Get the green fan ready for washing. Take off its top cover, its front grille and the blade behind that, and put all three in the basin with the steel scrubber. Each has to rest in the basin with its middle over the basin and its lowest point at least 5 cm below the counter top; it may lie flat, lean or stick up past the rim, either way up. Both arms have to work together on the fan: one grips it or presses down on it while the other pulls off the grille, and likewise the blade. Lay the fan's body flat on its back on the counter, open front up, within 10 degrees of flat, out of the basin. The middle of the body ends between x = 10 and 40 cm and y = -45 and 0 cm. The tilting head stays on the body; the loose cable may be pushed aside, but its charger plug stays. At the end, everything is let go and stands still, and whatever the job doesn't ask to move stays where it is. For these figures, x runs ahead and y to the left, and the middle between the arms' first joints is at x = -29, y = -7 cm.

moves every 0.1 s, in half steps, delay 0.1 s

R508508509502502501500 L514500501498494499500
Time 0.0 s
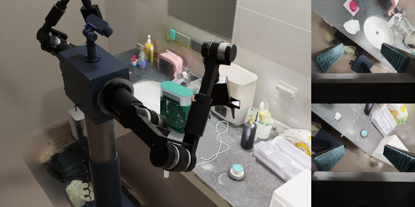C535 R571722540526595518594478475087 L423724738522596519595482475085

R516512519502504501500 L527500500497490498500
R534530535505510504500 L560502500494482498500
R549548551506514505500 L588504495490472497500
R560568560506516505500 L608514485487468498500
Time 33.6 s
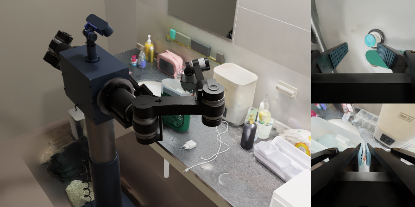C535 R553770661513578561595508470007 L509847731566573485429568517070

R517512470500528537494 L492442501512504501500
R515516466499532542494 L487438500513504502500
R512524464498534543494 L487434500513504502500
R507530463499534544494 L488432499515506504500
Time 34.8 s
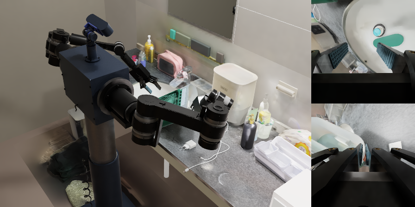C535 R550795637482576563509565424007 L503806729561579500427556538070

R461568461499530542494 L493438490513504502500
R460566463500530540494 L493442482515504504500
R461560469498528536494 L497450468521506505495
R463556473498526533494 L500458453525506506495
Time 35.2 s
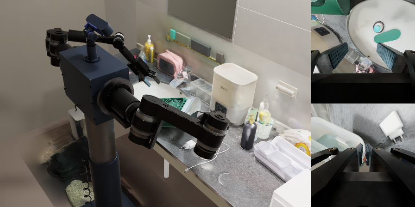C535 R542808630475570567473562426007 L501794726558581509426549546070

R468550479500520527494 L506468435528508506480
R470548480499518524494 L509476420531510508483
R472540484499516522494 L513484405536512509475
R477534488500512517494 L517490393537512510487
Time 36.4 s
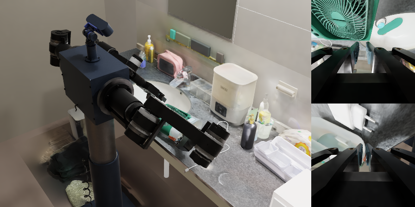C535 R532824625472561574439548437007 L515795683551575542430508571018

L512514487
L505506494
hold
hold
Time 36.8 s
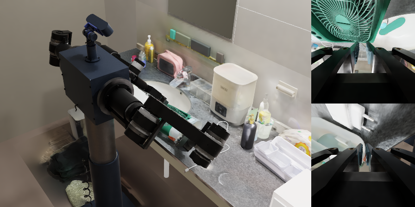C535 R532825625473561574438547438007 L517798680552574543431507572018

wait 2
L504506501
L506512502
L511528506
L517540507
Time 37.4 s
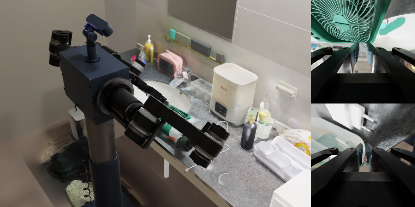C535 R532825625473561574438547438007 L518801681551574543431506572018

L514540508
L511540506
L506530502
L500524500
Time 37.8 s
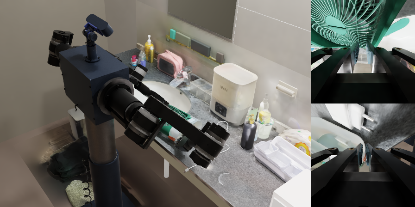C535 R532825625473561574438547438007 L521809683551574543431506572018

L501514498
L503508500
L511484498
L520462497
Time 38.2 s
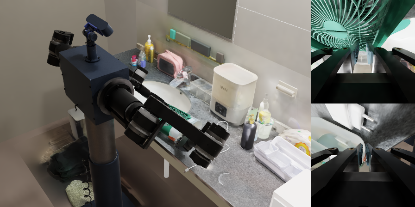C535 R532825625473561574438547438007 L521810683551574543431506572018

L534464498
L544474498
L532486497
L521492495
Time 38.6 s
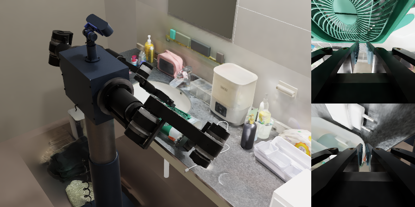C535 R532825625473561574438547438007 L529803682551574543431506572018

L511496498
hold
hold
hold
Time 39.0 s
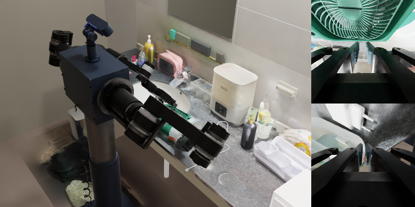C535 R532825625473561574438547438007 L530803682551574543431506572018

L503502500
L507504500502500501500
L516512499503502502500
L523518499504502505500
L527520500504500505500
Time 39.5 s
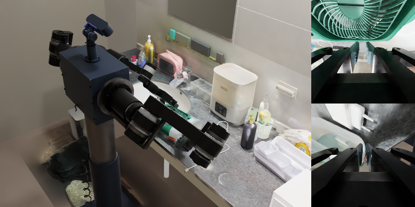C535 R532825625473561574438547438007 L533805682550574544431503573018

L531522498505500504500
L522522497
L515520496503502502500
L510518497
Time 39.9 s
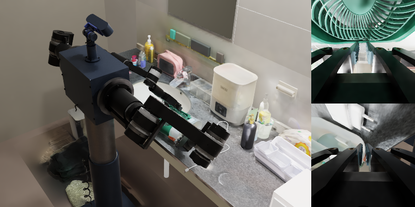C535 R532825625473561574438547438007 L538810682548574546432499573018

L502516497
L501512498500500500519
L502508501500500500519
L502504501500500500527
